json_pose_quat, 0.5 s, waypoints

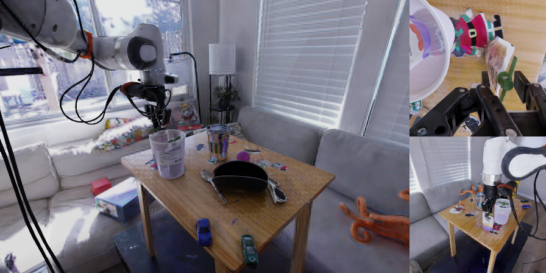R 528 193 121, 0 0 -100, -3 100 0, 36. Camera 133 -456 400, 64 66 -39, 71 -71 -2
{"arm": {"position": [0.528, 0.193, 0.121], "rotation": [0.002, -0.017, 1.000, -0.002], "gripper": 0.036}}

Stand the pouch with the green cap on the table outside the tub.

{"arm": {"position": [0.522, 0.166, 0.194], "rotation": [0.003, -0.012, 1.000, -0.002], "gripper": 0.026}}
